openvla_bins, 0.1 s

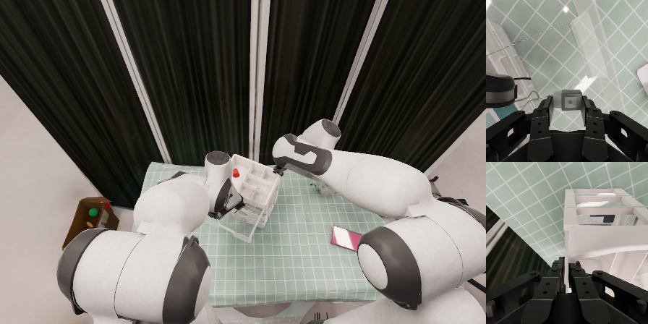R 134 29 1025, -38 40 84, -46 71 -54, 5. L -91 198 1014, -5 65 76, -75 48 -46, 34. Camera 1073, 0 -62 -79

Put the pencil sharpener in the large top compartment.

128 128 128 128 128 128 0 128 124 123 128 128 128 1
